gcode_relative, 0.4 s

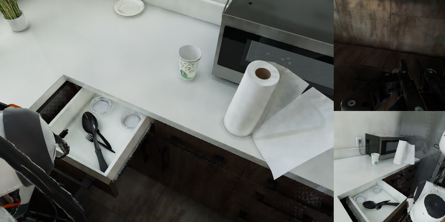R 233 341 -127, 24 -23 -94, -7 96 -25, 18. Camera 164 -146 794, 49 30 -82, 52 -85 0

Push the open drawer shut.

G91 G1 X10.4 Y0.5 Z0.0 A0.0 B0.0 C0.0 S17.9
